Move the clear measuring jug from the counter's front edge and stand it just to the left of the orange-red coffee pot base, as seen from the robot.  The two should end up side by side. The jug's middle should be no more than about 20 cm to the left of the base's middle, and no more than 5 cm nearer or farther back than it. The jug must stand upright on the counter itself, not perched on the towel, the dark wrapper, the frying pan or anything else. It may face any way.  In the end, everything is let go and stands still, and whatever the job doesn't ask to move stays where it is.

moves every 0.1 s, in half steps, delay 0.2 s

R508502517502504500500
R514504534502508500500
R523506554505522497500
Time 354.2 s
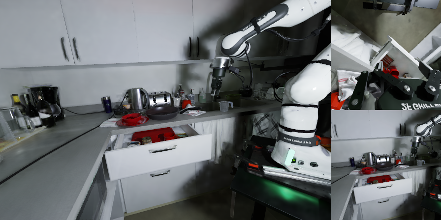C514 R576535450483599497442488420089e665444365

R531506573509532494500
R536506588512544491500
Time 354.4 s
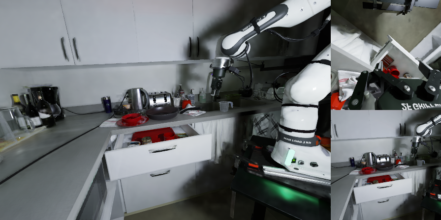C514 R577536453483599498438488423089e664444365

R538506596512548491500
R539508600514552489500
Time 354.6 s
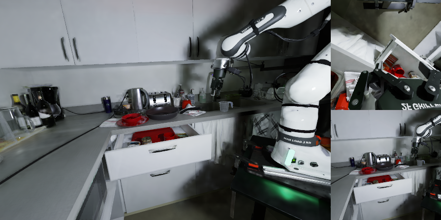C514 R579536457484599501432490427089e663443365

R539508600514554489500
R537508600513554487500
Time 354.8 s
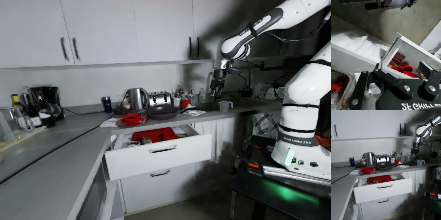C514 R582537464486599506423493436089e660442366

R537508600513554487500
R537508602514554489500
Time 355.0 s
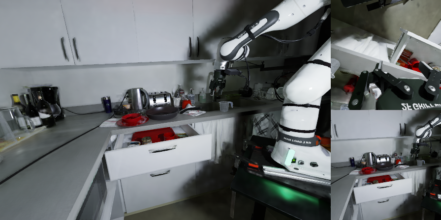C514 R585538470490599510415497447089e657441367

R537510602514554489500
R539510602514554489500
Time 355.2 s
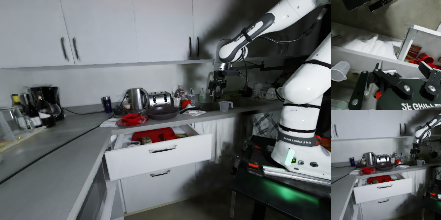C514 R588538476494599514409500459089e653440369

R539510602514554489500
R537512602514554489500
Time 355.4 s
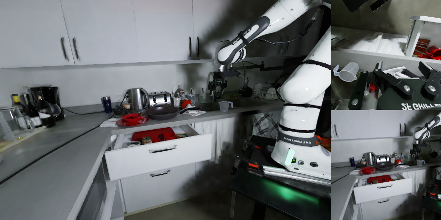C514 R591539483498598518404503472089e649439372

R537512602514554489500
R537512600514554489500
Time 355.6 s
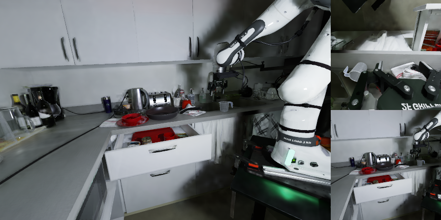C514 R594540489503598521401506486089e646439376

R537512602514554489500
R537514602514554489500
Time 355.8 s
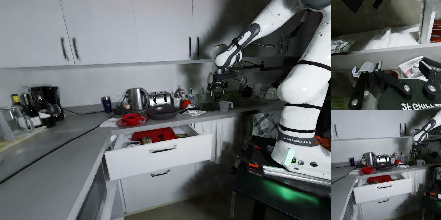C514 R598541497510597524401510503089e642439381

R537514602514554491500
R539516602514554491500
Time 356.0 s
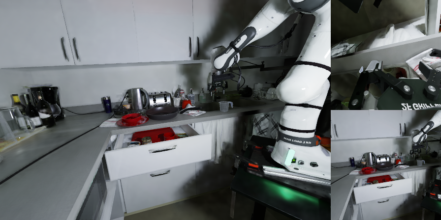C514 R600542502514596525402511513089e639439385

R541516599514554489500
R543516599512554489500
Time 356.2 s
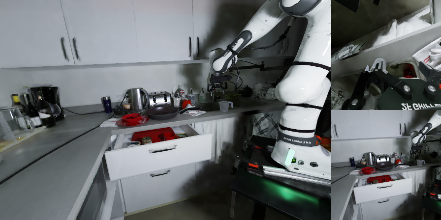C514 R603543509519595526404512527089e637439390

R542518597512556489500
R544518595509556488500
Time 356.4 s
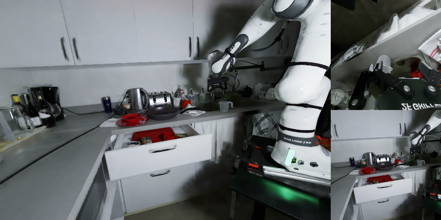C514 R606545515524593527409513540089e634440396

R546518594509556488500
R548520594511556487500
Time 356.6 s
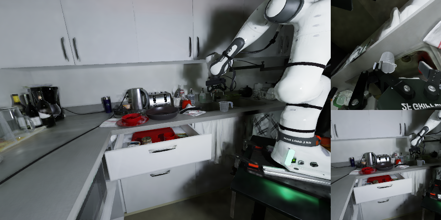C514 R609547521530592526416513552089e632442402

R550522595511556487500
R554526592511556487500
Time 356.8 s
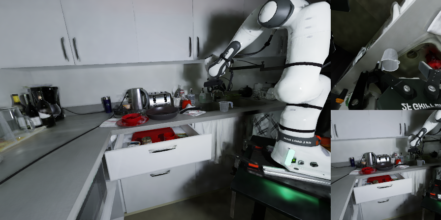C514 R612548527535591523424513563089e630444408

R553528590511554487500
R538518569508540490500
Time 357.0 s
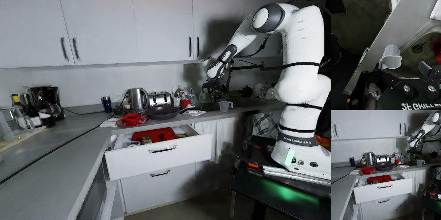C514 R616550533540589521434512574089e628447414

R535520562508538490500
R532516552508538490500
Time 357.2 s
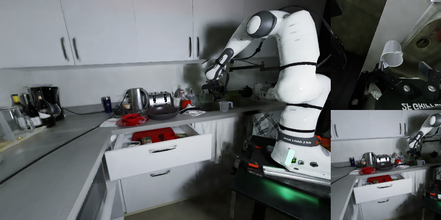C514 R619553538544588518443511581089e626450420

R531514544506534490500
R529514539506532490500
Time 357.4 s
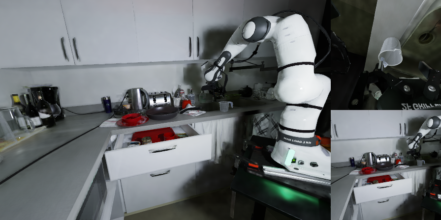C514 R621554541546587516450510586089e624453424

R524514532504530491500
R520514526504526491500
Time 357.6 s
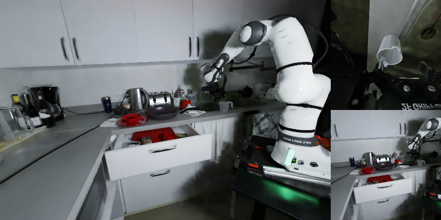C514 R623556544549586514457509590089e623456427

R517512521505524493500
R509506514503518495500
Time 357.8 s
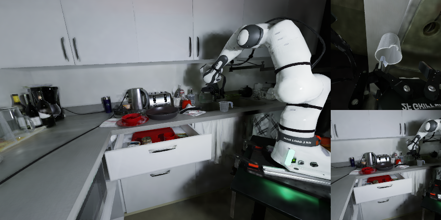C514 R626558546551585512464509593089e622458431

R508504510501514496500
R510504506499512496500
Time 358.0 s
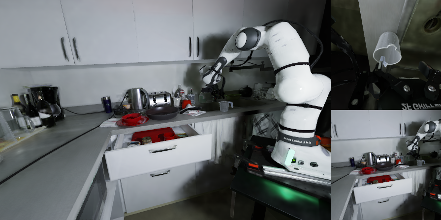C514 R626559547552585511468508594089e622459432

R512506506499512496500
R511510504499512496500
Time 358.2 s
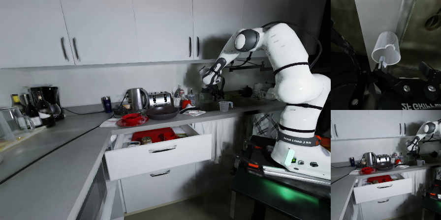C514 R627559548553584510469507595089e621460433

R507506503500508498500
R502502502500506498500
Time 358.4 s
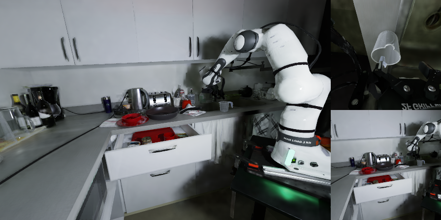C514 R628560548554584510471507596089e621461434

hold
R500496500
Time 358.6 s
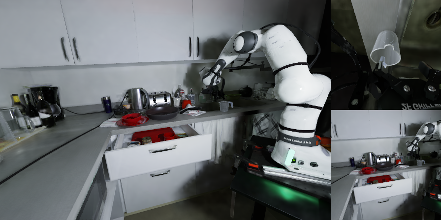C514 R628561549554584509472507596089e621462434

R500496498
R500496498
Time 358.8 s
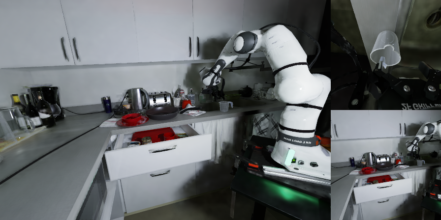C514 R628561549554584509473507596089e621462434

hold
hold
hold
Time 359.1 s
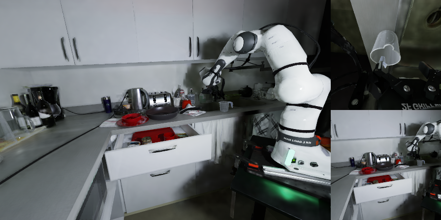C514 R628560549555583509473507596089e620462434

hold
hold
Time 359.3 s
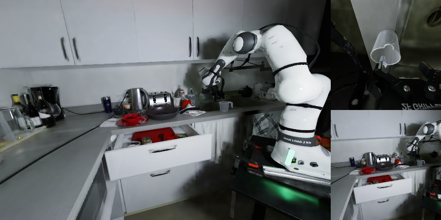C514 R628560549555583509474507596089e620462434

hold
hold
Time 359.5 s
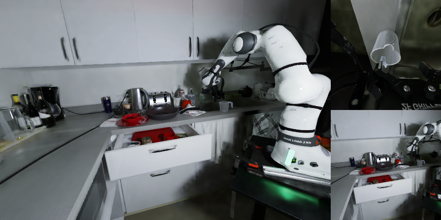C514 R628560549555583508474508596089e620462434

hold
R513526503498502500460
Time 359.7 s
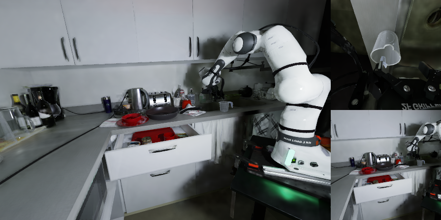C514 R628561549555583508474508596089e620462434

R526554508498502500460
R538576512500502500460
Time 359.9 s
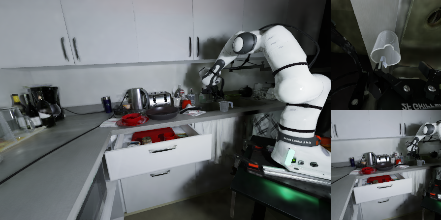C514 R629562548555583507475508596080e620463435

R528560514502500502460
R513534513503500503460
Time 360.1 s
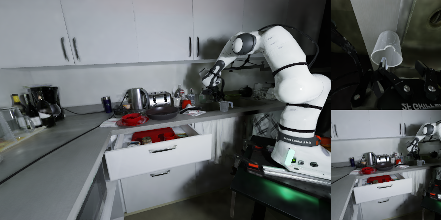C514 R631565548556583506476510597064e620464436

R501508512503498503460
R494494510505498503460
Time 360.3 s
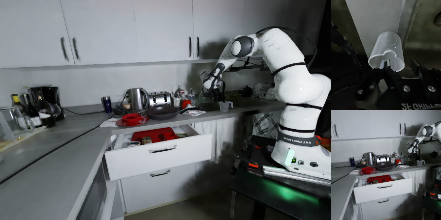C514 R633570549556583505476510597039e620466438

R494492510505498503466
R495496505503498503477
